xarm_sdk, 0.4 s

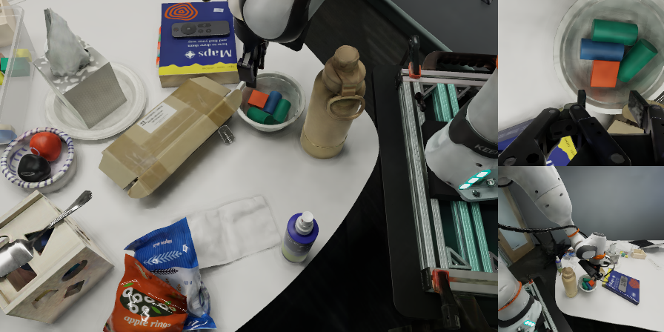R 424 -134 106, -2 2 -100, 21 98 2, 50. Camera 385 403 727, 4 -46 -89, -99 -10 0
arm.set_servo_cartesian([424.3, -133.6, 106.1, 179.0, -1.3, 167.6])
arm.set_gripper_position(487)

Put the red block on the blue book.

arm.set_servo_cartesian([423.1, -126.0, 108.1, 180.0, -0.2, 166.0])
arm.set_gripper_position(488)
